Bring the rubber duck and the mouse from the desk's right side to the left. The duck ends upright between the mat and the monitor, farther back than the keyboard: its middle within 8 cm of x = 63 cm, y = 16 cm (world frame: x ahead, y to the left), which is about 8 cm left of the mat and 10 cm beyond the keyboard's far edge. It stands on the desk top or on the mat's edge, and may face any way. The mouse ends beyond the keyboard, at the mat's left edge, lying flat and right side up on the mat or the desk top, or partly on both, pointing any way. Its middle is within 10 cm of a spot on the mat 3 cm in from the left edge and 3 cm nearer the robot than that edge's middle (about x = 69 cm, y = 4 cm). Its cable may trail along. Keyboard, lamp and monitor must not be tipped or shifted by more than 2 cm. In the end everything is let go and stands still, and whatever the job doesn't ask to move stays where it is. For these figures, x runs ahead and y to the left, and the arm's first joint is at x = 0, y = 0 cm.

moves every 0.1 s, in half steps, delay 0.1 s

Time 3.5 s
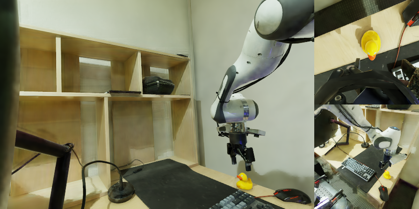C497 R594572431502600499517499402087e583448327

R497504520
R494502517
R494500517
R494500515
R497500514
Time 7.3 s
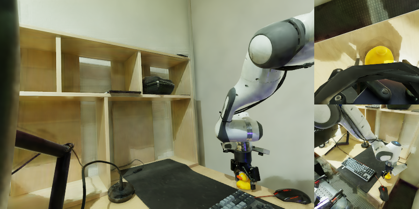C497 R599594434500600500523500403087e586460338

R500500500500500500460
R500498500500500500460
R500498500500500500460
R500498500500500500460
R500498500500500500460
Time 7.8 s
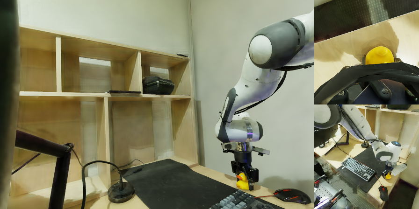C497 R599594434500600500523500403058e586461338

R500500498500500500460
R500500498500500500460
R500500498500500500460
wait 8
R499476498
R499454498
R482416489500506500490
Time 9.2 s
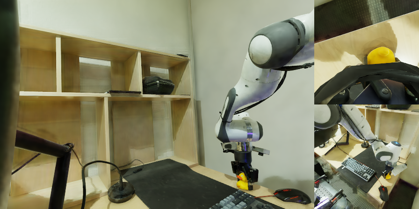C497 R599593435500600500523501403058e585459337

R466384479498510500490
R443388462496514499490
R427404445495516497490
R420428433493516496490
R443456439493512494490
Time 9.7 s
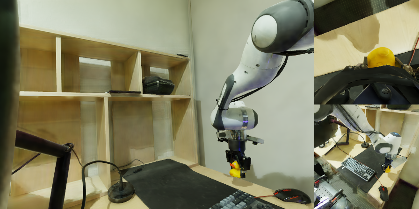C497 R588578434497600503519503402058e584452331

R445474439493512494490
R447482440493514494490
R437486439495516495490
R452484451498514493490
R446484452498512493490
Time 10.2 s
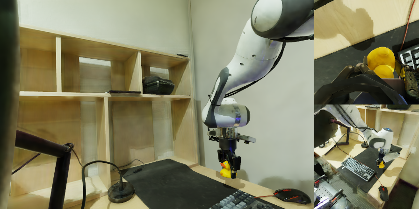C497 R574577426497600500513500401058e579448326

R443484453499514494490
R434486451499516494490
R450486459501512494490
R446486458501512494490
R442488457501514494490
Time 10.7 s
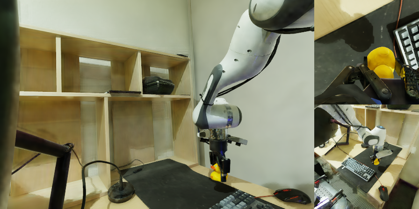C497 R562577420497600499509500400058e575446322

R433488453501516494490
R448486461501512494490
R442486459501512494490
R441486457501514494490
R431488454501516494490
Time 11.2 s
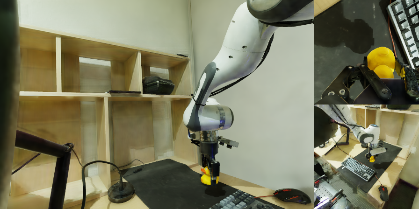C497 R549577414498600499503499400058e571445318

R445488462501512494490
R442488461501512496490
R440488459501514496490
R430488456501516496490
R447488463501512496490
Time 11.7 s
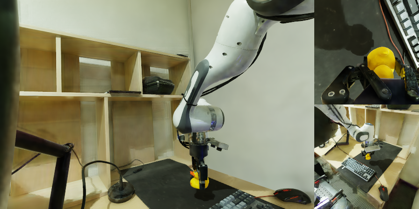C497 R536578407498600499497499400058e567444315

R442488461501512494490
R440488461503514495490
R430490458503516495490
R444490466503512497490
R443492465501512496490
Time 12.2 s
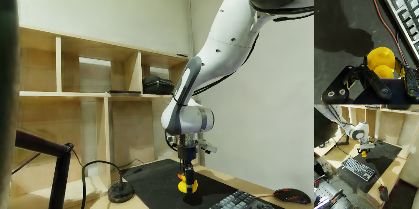C497 R522578400498600499492499400058e563444312

R440492467501514494490
R428492464501516494490
R443492474501512494490
R436494474501512494490
R434498476501512494490
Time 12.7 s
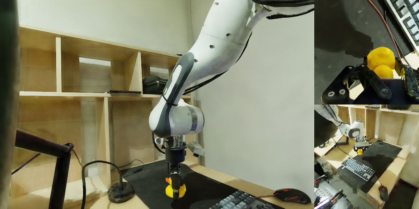C497 R510577393497600499487499401058e560445309

R424500473502514492490
R441502480502512492490
R436504476502512492490
R434504476500514492490
R424504473500516492490
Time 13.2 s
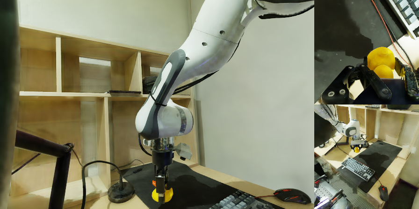C497 R497577387496600500481499402058e555446307

R439504479500512492490
R436510476500510492490
R434516476500510492490
R425520471500510492490
R441516480500508490490
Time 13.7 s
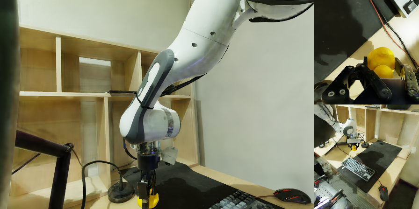C497 R484579382496600500477499403058e551449305

R449532481500508490490
R458542488500506490490
R463548491500506492490
R470542495500506492490
R479538501502506492490
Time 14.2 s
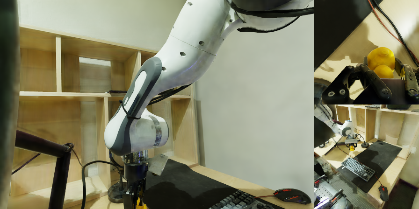C497 R476585377498600499476499403058e545454305

R486534505501504494490
R490530506501504494490
R492524506503504497490
R490522506503506497490
R490520506502506499490
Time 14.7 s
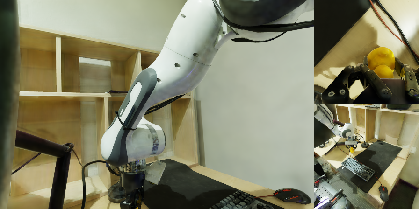C497 R475591377499600499476499403058e543458306

R490522506502506499490
R490522506
R492518506
R492512506
R490506508
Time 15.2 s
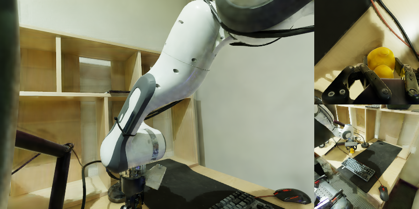C497 R476594377499600500476499403058e542460306

R490504508
R490502506
R493502504
R497504503
hold
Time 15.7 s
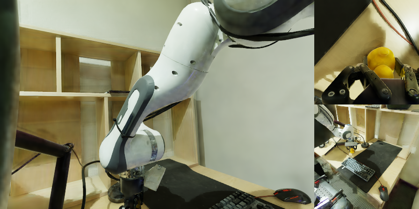C497 R474594378499600500474500404058e541461307

hold
hold
hold
hold
hold
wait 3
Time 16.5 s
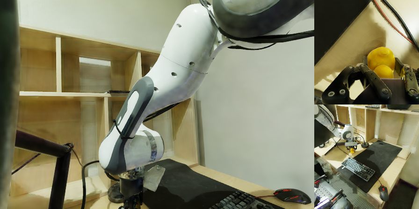C497 R474594378499600500474500404058e541461307

R502498499499500498529
R502498499499500498529
R500500498500500500529
R498500500500500500522
R498500500500500500513
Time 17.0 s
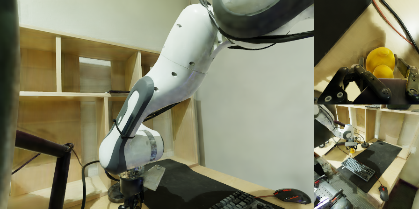C497 R475594378500600500474500404083e541461307

hold
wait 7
R500476500
R500454500
R502412499
R507374498
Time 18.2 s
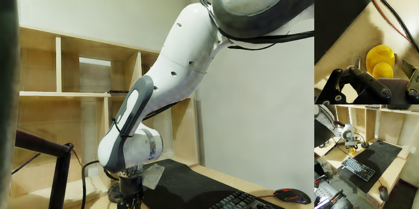C497 R473592378500600500474500404087e542459306

R547362503
R584366508
R614406507
R629442503
R629468496
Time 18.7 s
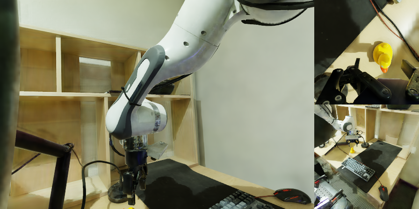C497 R482572383501600501471501404087e550449304

R597484491498494501500
R592488494499494504500
R591490497503492505500
R602490504503492505500
R584490502503494505500
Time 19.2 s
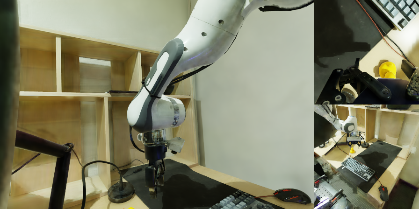C497 R499571385502600499471499404087e557443304

R586488502503494505500
R590490503503494505500
R600492504503492505500
R582492501503492505500
R586492502505494505500
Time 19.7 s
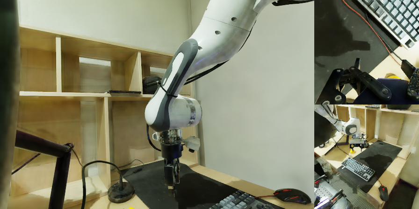C497 R514572388503600498471499404087e563440304

R588492503505494505500
R598492503505494505500
R580492501503494505500
R584492502502494507500
R586492502504492507500
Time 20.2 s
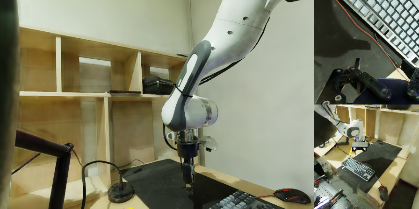C497 R528572390503600498471499404087e568438305

R596492505504492507500
R578492500505494505500
R580492501505494505500
R582492501505494505500
R594494504505494505500
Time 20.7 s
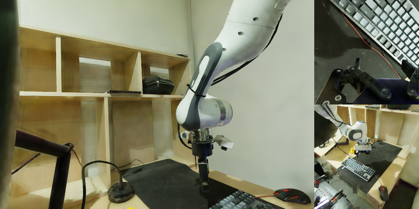C497 R542573393502600498471499404087e573436306

R576492500505494505500
R580492501505494505500
R582492501505494505500
R592494504505494505500
R576494502505494505500
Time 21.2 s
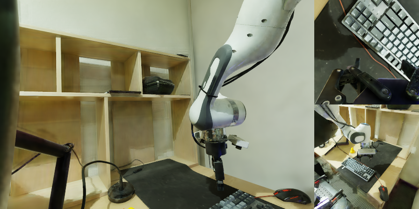C497 R557574396503600498471499404087e577435307

R578494502505494505500
R580494503504494507500
R589494505504494507500
R572492501504494507500
R573494503504496507500
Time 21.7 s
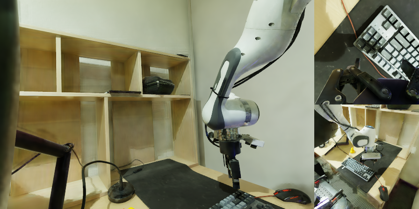C497 R573574399503600498472499404087e581435309

R573494503504496507500
R583496506504496507500
R567496502504496507500
R571498503505496505500
R575500506505496505500
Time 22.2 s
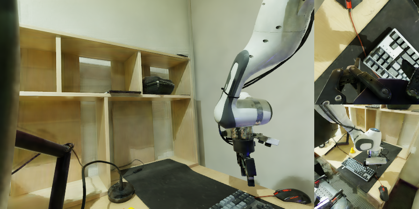C497 R586574402503600498472498404087e585435311

R584502508505496505500
R568502506505496505500
R573504512505496505500
R577506515505496505500
R588508519505496503500
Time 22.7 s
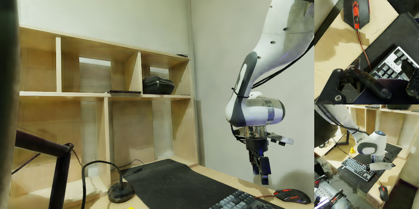C497 R600574403501600498472498404087e589435313

R571506519505496503500
R569506519505496503500
R561506519503496503500
R557506518503494503500
R552506515503496503500
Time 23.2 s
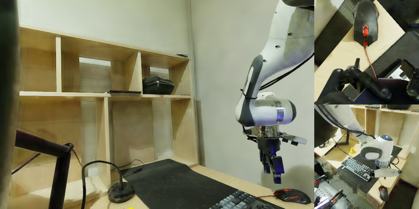C497 R613575406501600499472499404087e592436316

R544506513
R529504507
R523502506
R521502505501496502500
R521500505501496502500
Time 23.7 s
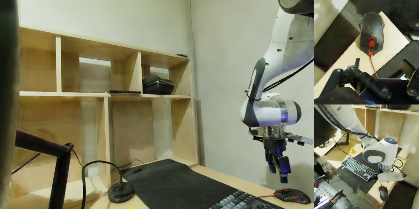C497 R619576407502600499472500404087e593438318

R523500506501496504500
R524502504501496504500
R526502504501496504500
R518502502501496504500
R512500501503496505500
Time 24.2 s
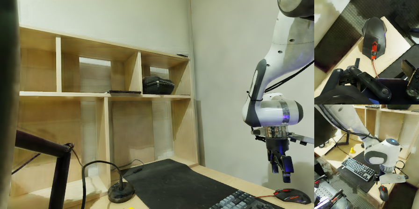C497 R623576408502600499472499404087e594438319

R506500501503496505500
R502500500503496505500
hold
hold
hold
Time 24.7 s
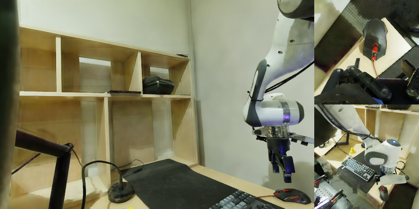C497 R623576408500600499473499404087e594439319

R504500499
hold
hold
hold
R511510497
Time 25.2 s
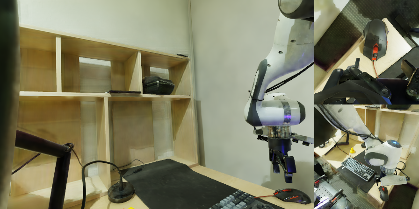C497 R623576408499600500474500403087e595439320

R522520495
R534542494500498498500
R543556494
R533554498
R520554501
R509548506
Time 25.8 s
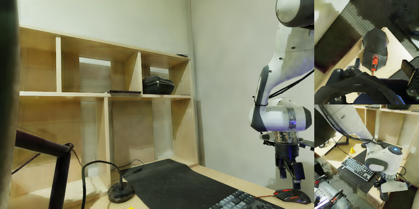C497 R630583406500600499474499403087e595442323

R502542511
R501536513
R501530513
R501526513
R501524513
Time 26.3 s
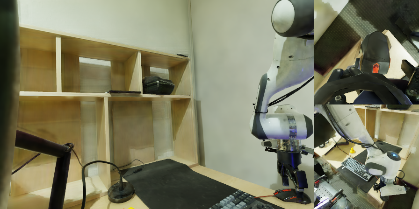C497 R630590405500600499475499403087e596445327

R501524513
R502524511
R502520511
R502514511
R499508512
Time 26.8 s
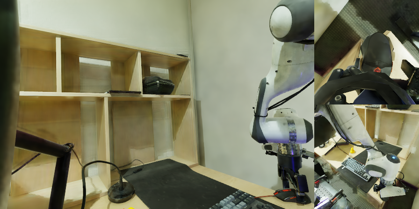C497 R630593405500600499475499403087e596447329

R499504512
R499504512
R500504508
R501504504
hold
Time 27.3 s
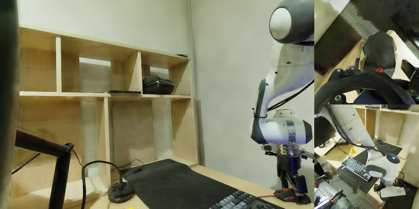C497 R630593407500600500475500403087e596448330

hold
hold
hold
R498498500500500500460
R498498500500500500460
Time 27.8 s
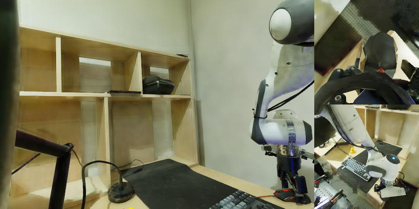C497 R630594407500600500475500403085e596448330

R498498500500500500460
R498498500500500500460
R499498498500500500460
R499498498500500500460
R499498498500500500460
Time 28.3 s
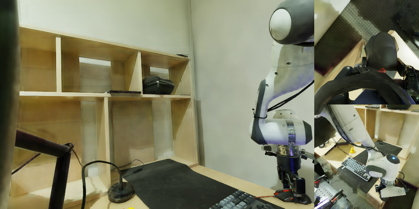C497 R630594407500600500475500403064e596448330

R499498498500500500460
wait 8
R493478494
R490456491500502500490
R475432492500518500490
R465412492498536500490
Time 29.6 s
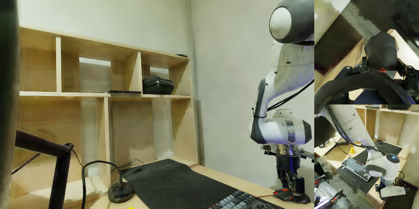C497 R629591408500600501474501404064e595446328

R448410496498548501490
R434416500496554501490
R426434507496556501490
R425448513494556501490
R425464519494556499490
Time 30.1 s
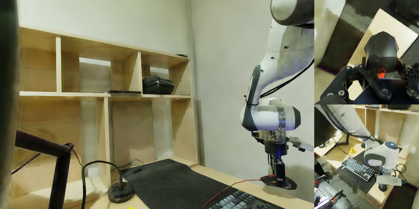C497 R617578411499600502446502416064e590441321

R428472526494558499490
R428476534495558497490
R429480538495558497490
R427484540495558497490
R427490540493558496490
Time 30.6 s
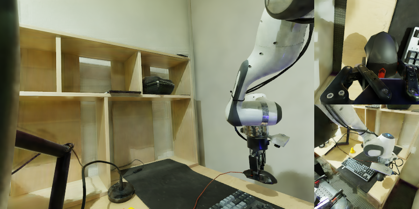C497 R600574415498600502421500439064e584440319

R425494537493558496490
R424496535495560497490
R421496530495560497490
R419496528495560495490
R418496523495560495490
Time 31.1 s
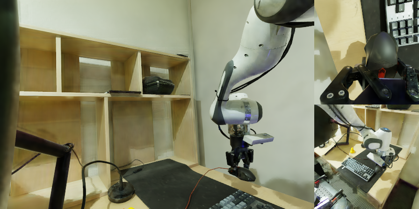C497 R583573419498600502405498469064e576443319

R417494521495560495490
R418494517495558497490
R418494515495558497490
R419494513495558495490
R417496511495560495490
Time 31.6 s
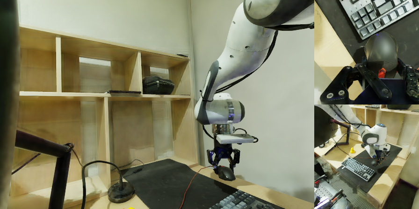C497 R566572420498600501400498503064e569445317

R416496506495560495490
R415496504495560495490
R415496502495560495490
R415496502497558495490
R416496500497558495490
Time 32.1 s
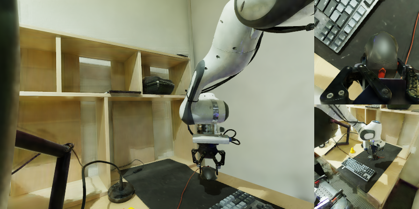C497 R548571419497600501407497537064e561448315

R416496500496558493490
R416496498496560493490
R416496500496560493490
R414496500497560495490
R414496500497558495490
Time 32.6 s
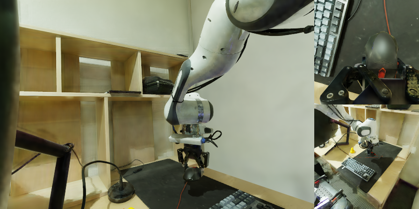C497 R531570417497600501426497567064e554451312

R414496498498558493490
R414496498496558493490
R412498497496558493490
R410500499498558493490
R412510499498560493490
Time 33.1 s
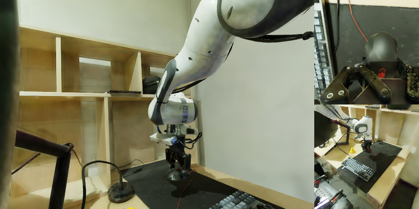C497 R513569414497600501453498588064e548455309

R412518499498560493490
R420538499498546493490
R426554500498532491490
R444554503498520491490
R458566504498514493490
